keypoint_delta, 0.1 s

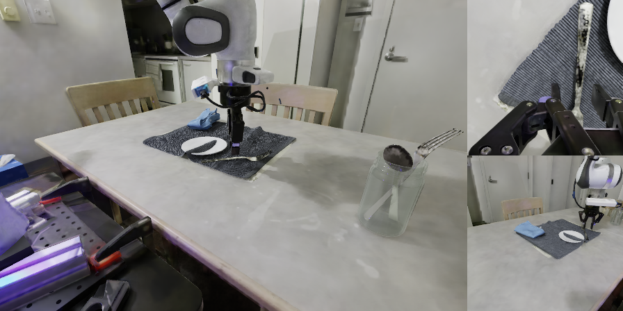R 0 250 564, -3 100 -2, -11 2 99, 39. Camera 299, 0 44 90, 100 1 0

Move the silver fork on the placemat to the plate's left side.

R508496507505501508509500499
